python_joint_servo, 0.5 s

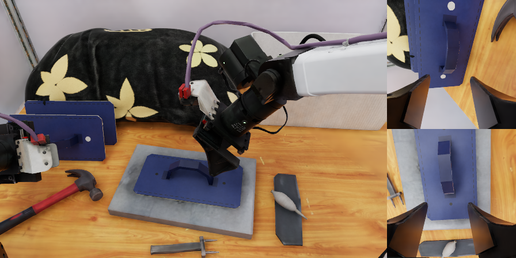R joints 37 91 63 -32 -24 -33, 253 -48 106, 10 60 -80, 97 -23 -5, 65. L joints 27 53 20 -11 39 102, 276 355 103, 78 -31 -55, -60 -13 -79, 66. Camera -155 -23 549, 75 4 -67, 3 -100 -2
right.servo_j([0.650, 1.588, 1.091, -0.566, -0.419, -0.573])
right.gripper.move(0.065)
left.servo_j([0.469, 0.933, 0.355, -0.192, 0.675, 1.777])
left.gripper.move(0.066)

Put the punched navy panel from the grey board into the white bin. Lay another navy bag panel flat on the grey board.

right.servo_j([0.673, 1.625, 1.053, -0.400, -0.488, -0.596])
right.gripper.move(0.066)
left.servo_j([0.513, 0.997, 0.220, 0.097, 0.775, 1.895])
